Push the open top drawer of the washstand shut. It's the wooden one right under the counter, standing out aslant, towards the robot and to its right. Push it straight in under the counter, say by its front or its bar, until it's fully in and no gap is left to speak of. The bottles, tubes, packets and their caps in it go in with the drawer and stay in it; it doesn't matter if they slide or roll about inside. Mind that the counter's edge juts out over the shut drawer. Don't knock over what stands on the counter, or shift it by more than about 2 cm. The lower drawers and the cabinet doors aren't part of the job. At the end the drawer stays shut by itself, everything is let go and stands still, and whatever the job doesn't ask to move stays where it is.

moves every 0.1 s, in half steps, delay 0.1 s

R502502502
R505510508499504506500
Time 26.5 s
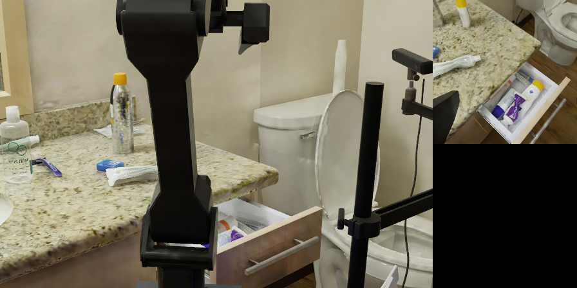C517 R498541501507568573600500490086

R510520517499512512500
R517528526498518518500
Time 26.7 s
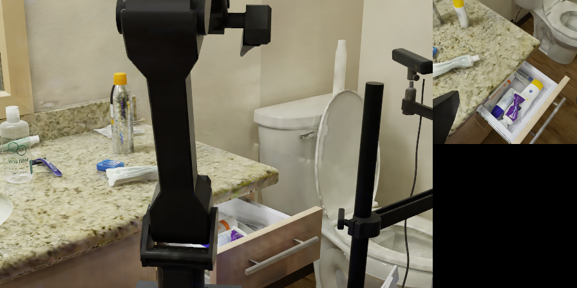C517 R499543502508569572599503486086

R523540532497522524500
R530552537495526529500
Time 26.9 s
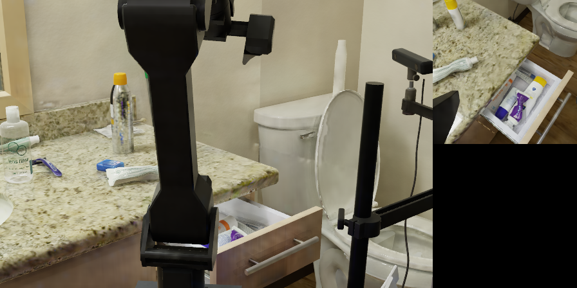C517 R502547505508570571597510478086

R534562539495530533500
R540572538496536537500
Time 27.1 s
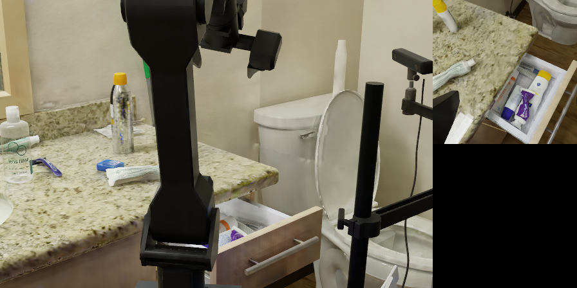C517 R505553509508573568593520468086

R544578540496540541500
R548590535494544543500
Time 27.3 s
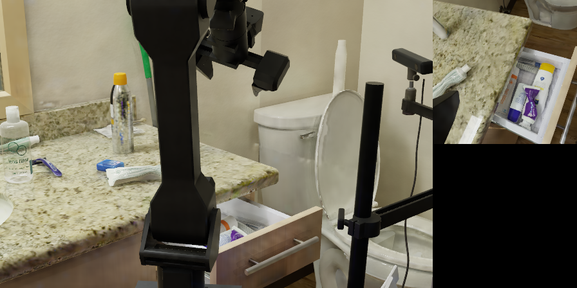C517 R509561513508575566583531455086

R553596529495546545500
R555600522495550547500
